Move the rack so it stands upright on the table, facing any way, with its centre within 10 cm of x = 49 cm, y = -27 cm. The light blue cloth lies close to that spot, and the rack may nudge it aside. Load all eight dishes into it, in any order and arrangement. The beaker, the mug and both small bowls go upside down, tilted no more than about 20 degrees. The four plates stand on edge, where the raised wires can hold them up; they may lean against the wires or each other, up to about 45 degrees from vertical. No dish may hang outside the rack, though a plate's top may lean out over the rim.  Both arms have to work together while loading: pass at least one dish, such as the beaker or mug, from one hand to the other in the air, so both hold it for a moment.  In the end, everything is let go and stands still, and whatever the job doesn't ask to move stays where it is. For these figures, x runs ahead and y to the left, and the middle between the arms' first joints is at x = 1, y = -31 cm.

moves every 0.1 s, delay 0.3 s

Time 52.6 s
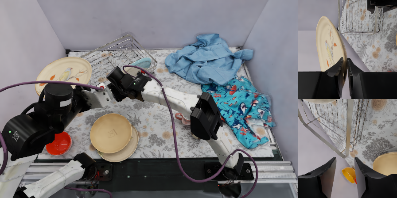C559 R453670365462572559544570443034 L437621334511549587535580451007

R504504505502506497500 L495473501509501500494
R506502504502505497500 L497476500509501501494
R506500504502504497500 L497476500509501500494
R505500504502504498500 L496475500509501500494
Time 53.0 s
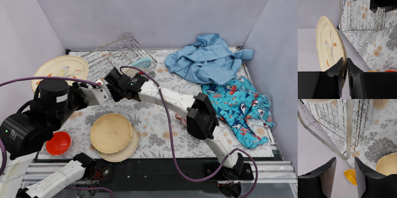C559 R451672366463572559542569441034 L436620335510549586535580451007

R505500504502504498500 L495475500509500500494
R504500504502504498500 L497477500509501500494
R503501503502503498500 L498482501507500500494
R502501501 L498489502505499500494
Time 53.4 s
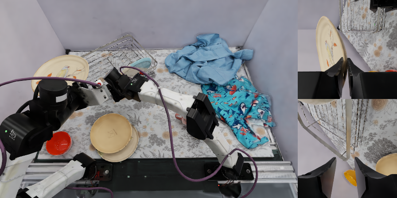C559 R452672366465572560541569441034 L436618335510548587534580451007

R502502500 L499493502503499500494
R501502500 L498495502503498499494
R501502500 L499497502
R501502499
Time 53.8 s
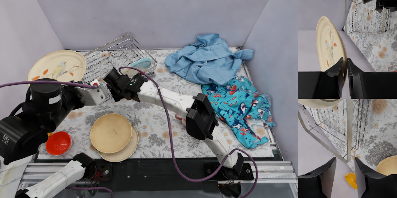C559 R452671367467571562541570441034 L435615334511544589534583455007

hold
hold
L501502500
R501502500 L501503499
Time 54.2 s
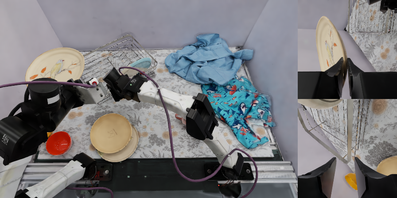C559 R452671367468571562541570441034 L435613335510542590535584457007

R501502500 L501503499
R501502499 L501503499
L500503500
L500503500
L500503500
